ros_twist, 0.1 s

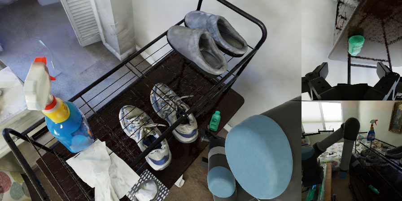R 469 -148 87, 39 -71 -59, 87 49 0, 85. Camera 460 238 866, 34 -30 -89, -65 -76 1

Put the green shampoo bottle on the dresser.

twist: {linear: {x: 0.000, y: 0.000, z: 0.000}, angular: {x: 0.00, y: 0.00, z: 0.00}}
gripper: {position: 0.085}
